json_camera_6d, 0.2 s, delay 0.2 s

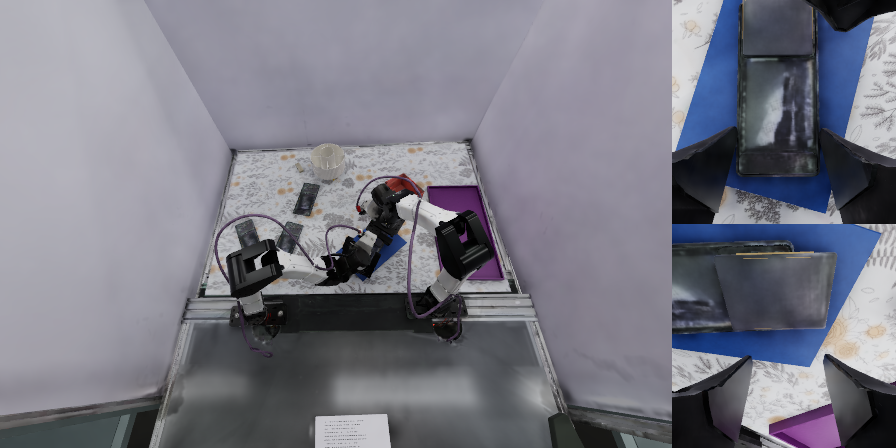R 203 43 995, -5 37 93, 55 -76 33, 64. L 101 123 984, 49 -31 81, 83 47 -32, 76. Camera 952, -6 -48 -87
{"right": {"position": [0.203, 0.043, 0.995], "rotation": [-0.831, -0.532, 0.162, 0.553, -0.764, 0.332], "gripper": 0.064}, "left": {"position": [0.101, 0.123, 0.984], "rotation": [0.278, -0.827, -0.488, 0.825, 0.466, -0.320], "gripper": 0.076}}

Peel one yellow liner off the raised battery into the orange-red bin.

{"right": {"position": [0.201, 0.057, 1.006], "rotation": [-0.830, -0.531, 0.169, 0.555, -0.760, 0.339], "gripper": 0.064}, "left": {"position": [0.098, 0.126, 0.987], "rotation": [0.300, -0.827, -0.475, 0.826, 0.474, -0.304], "gripper": 0.056}}
